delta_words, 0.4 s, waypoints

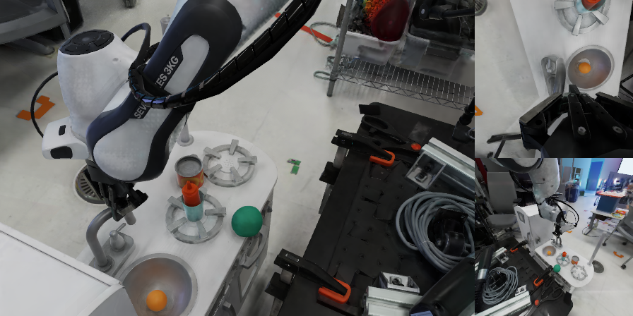R -215 649 429, -7 99 -10, 82 0 -57, 1. Camera 820, 0 76 65, 100 0 0

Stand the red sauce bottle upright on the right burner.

R right 37 up 25 away 32 tipaway 4 tipright 4 open 25
